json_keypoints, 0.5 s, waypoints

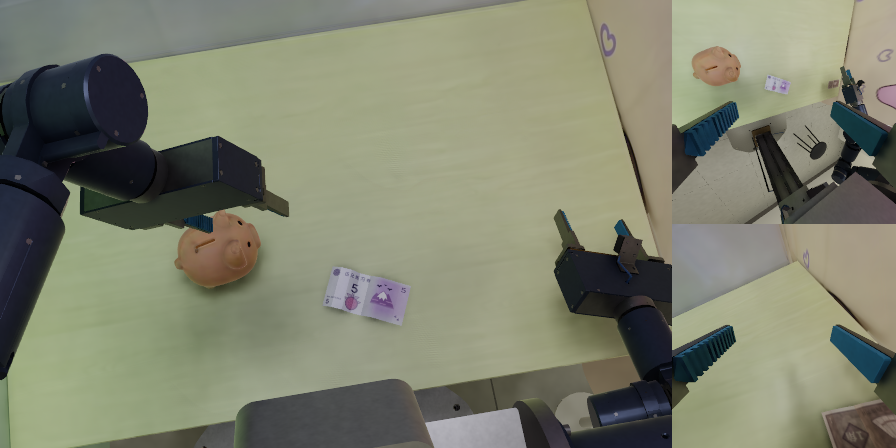R 314 -411 104, 86 -4 -52, -22 -93 -29, 92. L 331 58 355, -4 -45 -89, -9 -89 45, 92. Camera 70 -3 1178, 27 -5 -96, -16 -99 0
{"right": {"points": [211.6, -406.1, 165.5, 326.6, -359.3, 119.5, 302.0, -463.5, 87.7]}, "left": {"points": [335.5, 112.0, 461.8, 325.5, 8.7, 379.6, 335.5, 108.0, 329.5]}}

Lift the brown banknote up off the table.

{"right": {"points": [212.4, -397.4, 179.6, 323.7, -376.2, 111.0, 270.4, -471.2, 86.2]}, "left": {"points": [334.6, 111.9, 461.1, 325.4, 8.6, 379.0, 335.4, 107.9, 328.8]}}
